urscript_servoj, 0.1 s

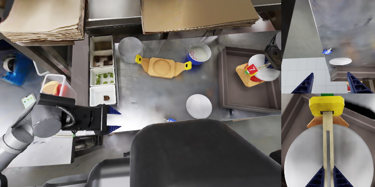R joints -96 -94 96 -75 -85 75 -6, 395 -607 240, 11 -48 -87, -97 -23 0, 15. L joints -7 81 -3 -138 110 63 -41, 216 122 204, -3 -64 -77, 100 -5 0, 53. Camera 136 33 819, 30 -3 -95, -11 -99 0
servoj([-1.6838, -1.6379, 1.6769, -1.3106, -1.4844, 1.3121, -0.1132]) # right
rq_move(219) # right
servoj([-0.1245, 1.4104, -0.0554, -2.4167, 1.9170, 1.1005, -0.7209]) # left
rq_move(124) # left

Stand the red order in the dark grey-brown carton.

servoj([-1.6731, -1.6095, 1.6753, -1.2298, -1.4998, 1.2962, -0.1580]) # right
rq_move(255) # right
rq_move(121) # left
